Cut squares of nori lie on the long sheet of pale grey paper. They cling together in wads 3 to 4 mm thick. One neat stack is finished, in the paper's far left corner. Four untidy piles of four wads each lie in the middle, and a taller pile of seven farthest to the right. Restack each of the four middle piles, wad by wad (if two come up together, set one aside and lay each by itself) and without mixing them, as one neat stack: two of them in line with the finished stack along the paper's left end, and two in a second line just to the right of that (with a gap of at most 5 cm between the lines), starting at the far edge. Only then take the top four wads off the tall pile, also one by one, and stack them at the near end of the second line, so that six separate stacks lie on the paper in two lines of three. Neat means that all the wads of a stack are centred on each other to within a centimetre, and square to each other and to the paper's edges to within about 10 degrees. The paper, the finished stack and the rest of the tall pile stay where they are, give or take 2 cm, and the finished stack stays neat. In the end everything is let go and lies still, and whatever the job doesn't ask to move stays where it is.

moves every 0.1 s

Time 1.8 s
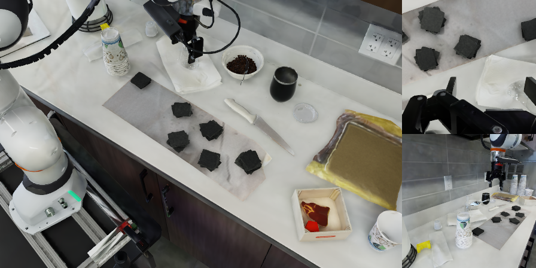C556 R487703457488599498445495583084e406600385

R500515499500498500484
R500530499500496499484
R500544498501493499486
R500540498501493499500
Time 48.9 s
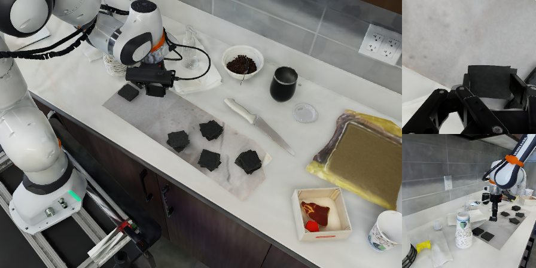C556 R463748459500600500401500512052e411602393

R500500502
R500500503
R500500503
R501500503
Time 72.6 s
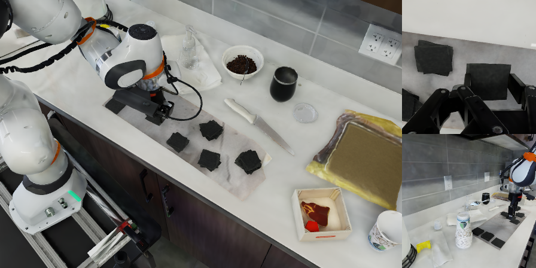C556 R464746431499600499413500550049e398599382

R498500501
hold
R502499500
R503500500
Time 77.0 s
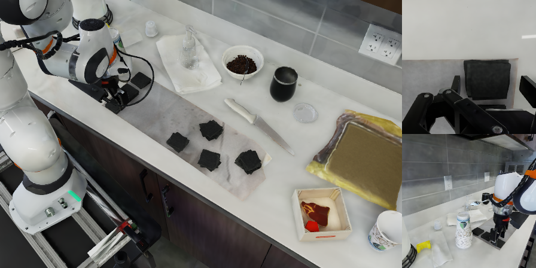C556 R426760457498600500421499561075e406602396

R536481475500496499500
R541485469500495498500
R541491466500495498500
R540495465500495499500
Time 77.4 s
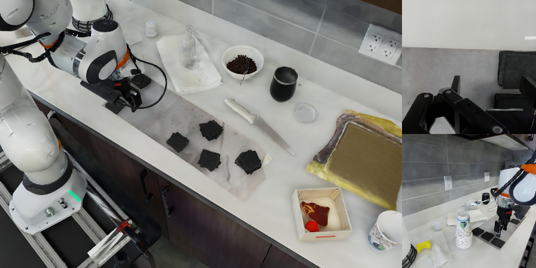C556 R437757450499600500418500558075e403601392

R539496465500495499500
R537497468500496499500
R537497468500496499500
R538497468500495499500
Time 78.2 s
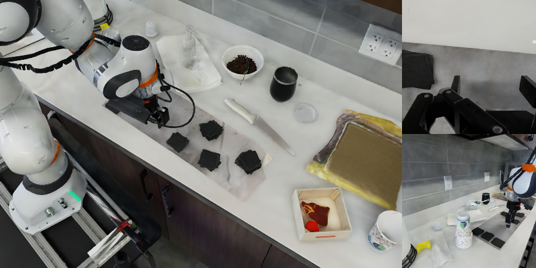C556 R460756433500600500415500552075e408600388

R540500473500494500500
R539502473500495500500
R537504475499495501500
R528505481499496501500
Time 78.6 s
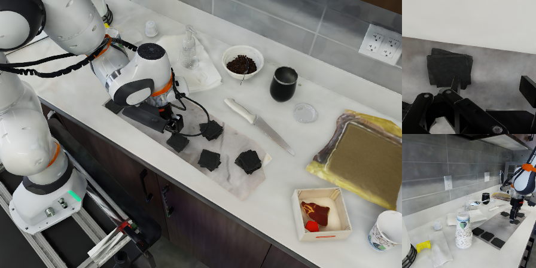C556 R471756425500600500413500550075e412601386

R524507485499496501500
R520509488500496501500
R518509489500495500500
R517509489500496500500
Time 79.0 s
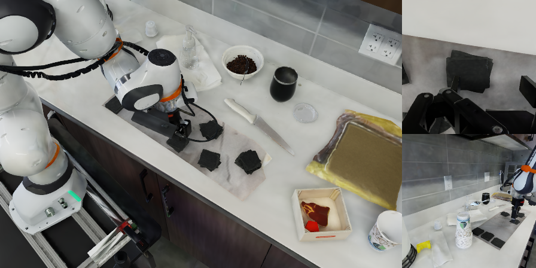C556 R476758421499600500412500547075e416602387

R515507491500496500500
R513506493500497499500
R511507495500497499500
R510508496500496499500
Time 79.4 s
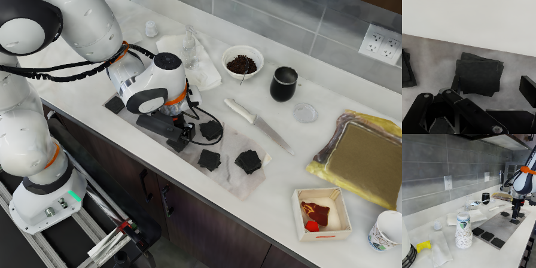C556 R479759420499600499411499546075e419603387

R509510496500496499500
R510510496501496498500
R509508496501496498500
R507506497501497498500
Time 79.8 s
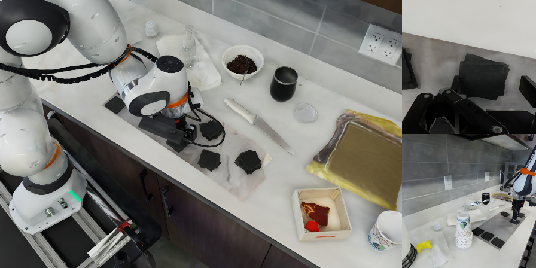C556 R479761419498600499410499544075e422604388

R506503498
R506502499
R506501499
R506501499
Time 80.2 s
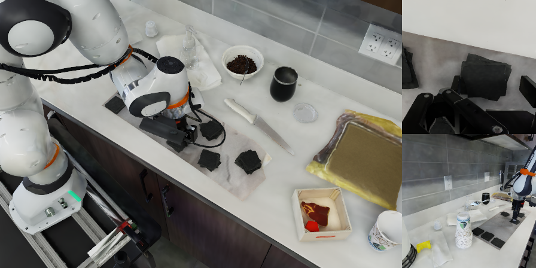C556 R480762419499600500410499543075e422604388

R504501498
R502501499
hold
hold
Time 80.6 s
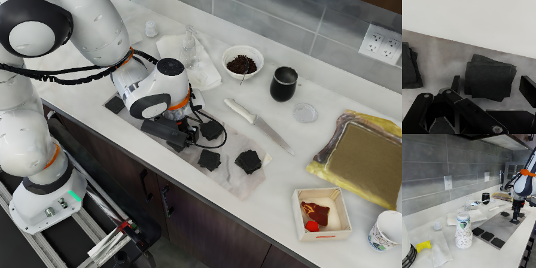C556 R481762418500600500409500542075e423604388

hold
hold
hold
hold
hold
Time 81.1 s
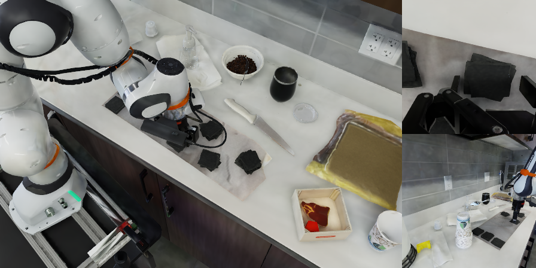C556 R481762419500600500409500542075e423604388

hold
R500500500500501500460
R500500500500501500460
R500500500500501500460
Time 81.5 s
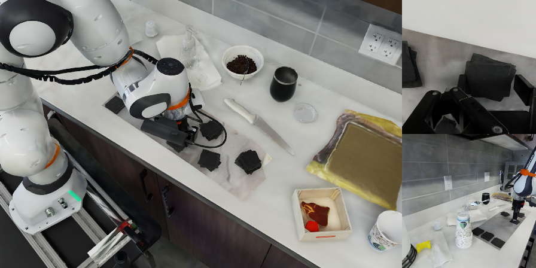C556 R481762418500600500409500542058e423604388

R499500500500501500460
R499496500500500500460
R499492500500500500460
R488486509500504500460
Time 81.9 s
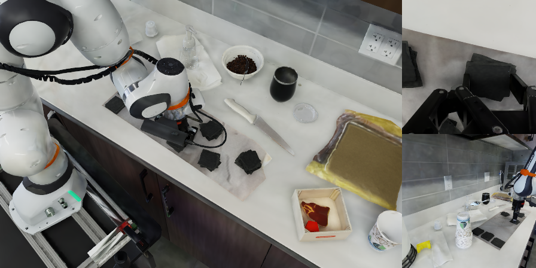C556 R481762419500600500409500542052e422604388

R477480517500508500460
R476481516500508501490
R467480519499509501490
R465480518499510501490
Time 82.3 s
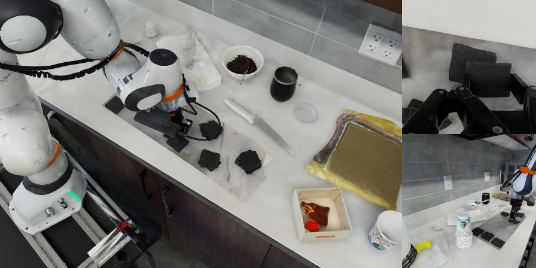C556 R477758425501600500412501548052e417603388

R464481518499510501490
R470484513500508501490
R470474512500510501490
R469464512499512501490
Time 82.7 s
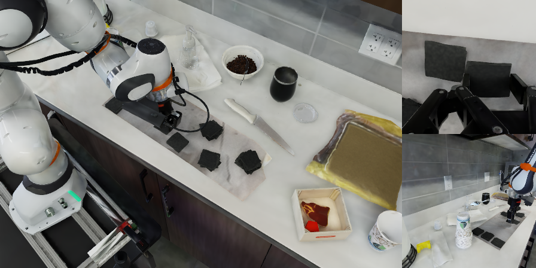C556 R470755430501600500415500553052e411601387

R475468509499510501490
R481475504499507500490
R487485498500504500490
R490493494499503501490
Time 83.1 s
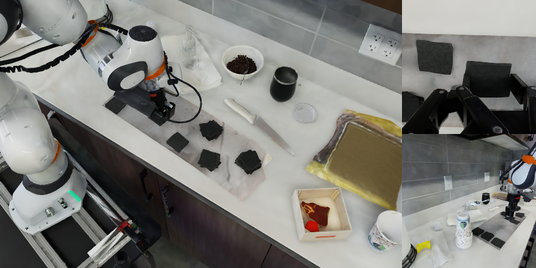C556 R466748433501600500419501559052e402599384

R491497495499503502490
R492498496499502502490
R494497498
R496497498
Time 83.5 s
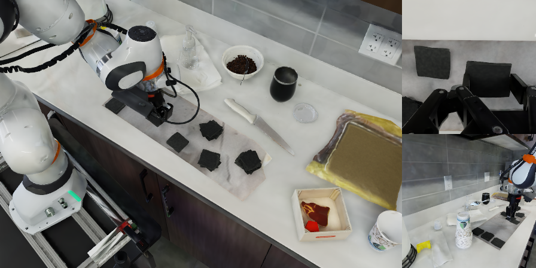C556 R464747432500600500420500560052e400599383

R498498498
R500499498
hold
R502500499
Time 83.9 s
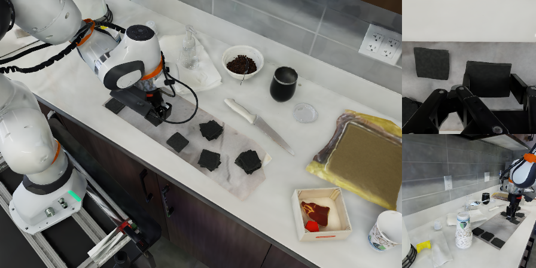C556 R463747432500600500420500560052e399599382

hold
hold
hold
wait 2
R488504509
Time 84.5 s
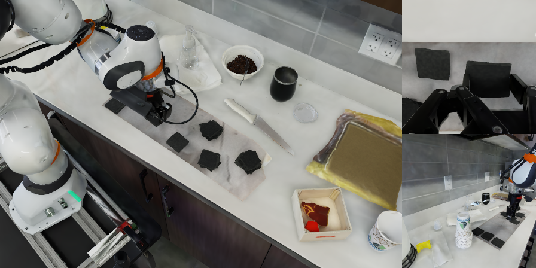C556 R463747432500600500420500560052e398599382

R476507517
R473508518500499500490
R467509522
R464510525501498500490
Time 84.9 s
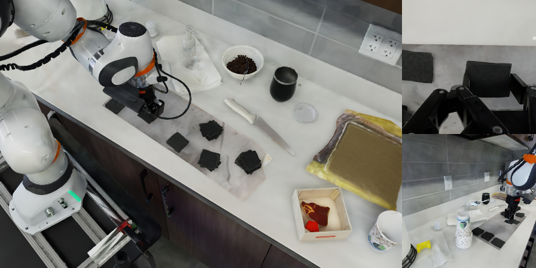C556 R456748436499600498419500559052e397599384

R464510526
R462511528
R460512529502499499490
R462512528
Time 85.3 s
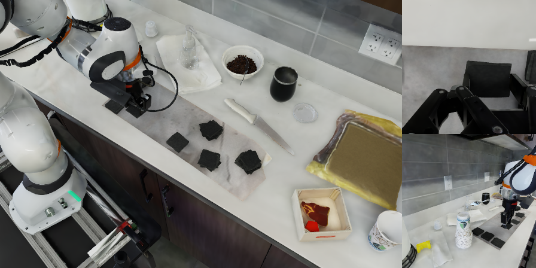C556 R445750443499600498418501558052e396599385

R460514529502498499490
R460514529
R461515529
R463517527502498500490
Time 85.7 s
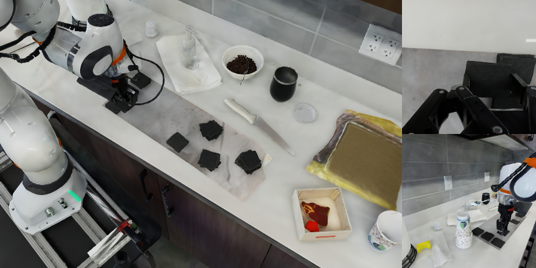C556 R434753451500600498417501556052e396600388

R465520526
R474522522
R481523518
R489518515
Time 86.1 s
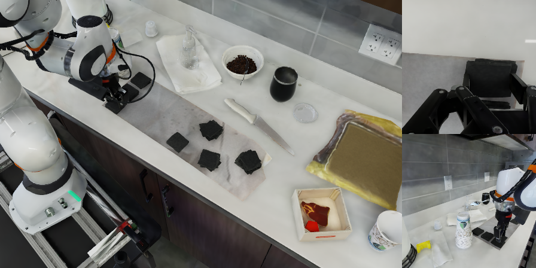C556 R427758454501600498416502555052e400600393

R493513512
R497508510
R500505509
R501504508
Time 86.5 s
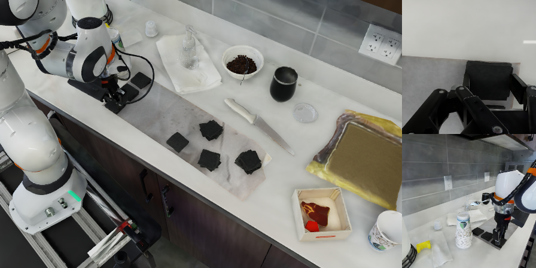C556 R425759455500600498417501555052e403601395

R501504508
R501504506
R500504504
R499502502
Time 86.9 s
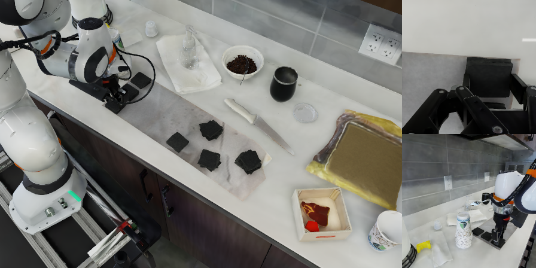C556 R426760457500600500417500555052e405602396

hold
hold
hold
R500499500500499500514
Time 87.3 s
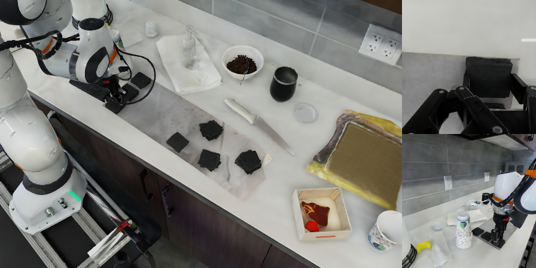C556 R425761457500600500417500555052e406602397

R500500500500499500512
R500496499500499500525
R501491499500499500519
R512485491500501500510
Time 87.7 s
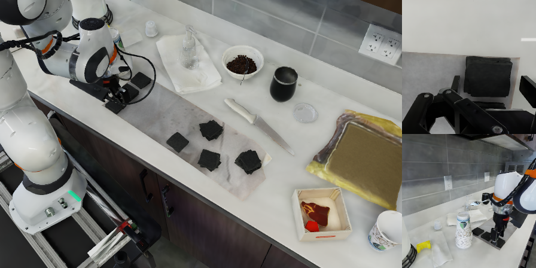C556 R426760457499600500417499556076e405602396

R522479483500501499500
R532481474499502499500
R538485467
R537491463498501499500
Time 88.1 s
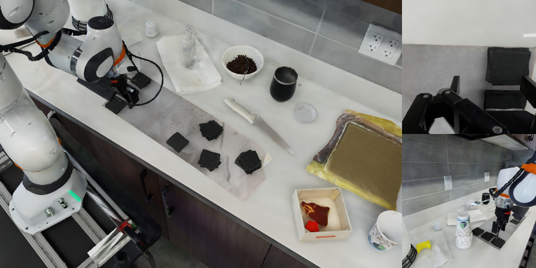C556 R435756454500600501419499559076e402601392

R538495461498502500500
R537496461
R536497463498501500500
R536497463499501500500
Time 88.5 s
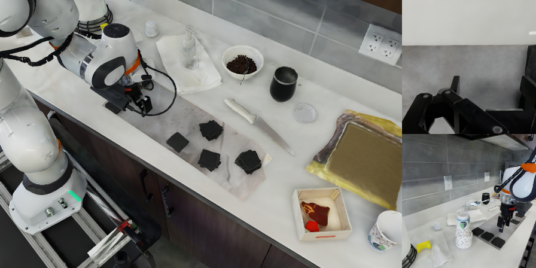C556 R447756445500600501421500562076e404600390

R536497463499501500500
R535497465
R537497465498500500500
R538497466499501500500
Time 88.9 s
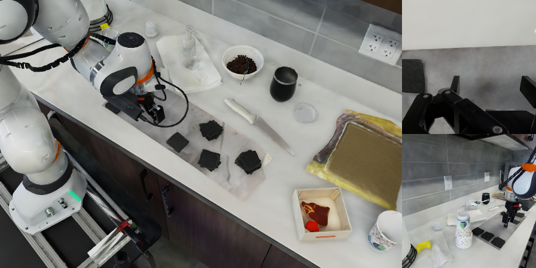C556 R458756436501600501423500564076e406600388

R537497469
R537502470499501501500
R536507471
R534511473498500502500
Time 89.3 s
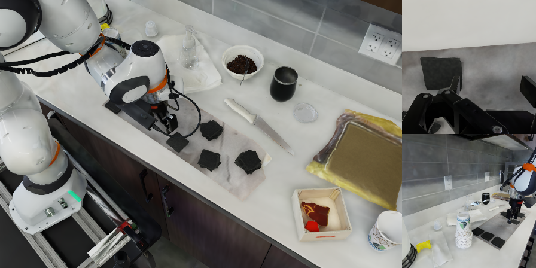C556 R469755427502600501425501567076e410601386

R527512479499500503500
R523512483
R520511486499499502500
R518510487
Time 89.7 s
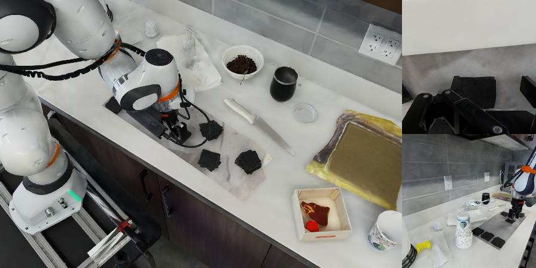C556 R475758422500600500427500568076e416602387

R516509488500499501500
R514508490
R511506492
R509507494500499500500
